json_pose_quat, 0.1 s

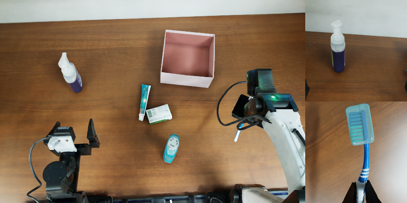R 268 -296 128, 23 -19 -95, -52 -85 4, 9. L 242 246 175, 99 -1 -14, 0 -100 9, 98. Camera 20 25 910, 36 -2 -93, -4 -100 0
{"right": {"position": [0.268, -0.296, 0.128], "rotation": [0.061, 0.953, -0.263, 0.140], "gripper": 0.009}, "left": {"position": [0.242, 0.246, 0.175], "rotation": [0.036, 0.754, 0.031, 0.655], "gripper": 0.098}}

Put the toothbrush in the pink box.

{"right": {"position": [0.325, -0.247, 0.174], "rotation": [0.044, 0.984, -0.067, 0.161], "gripper": 0.000}}
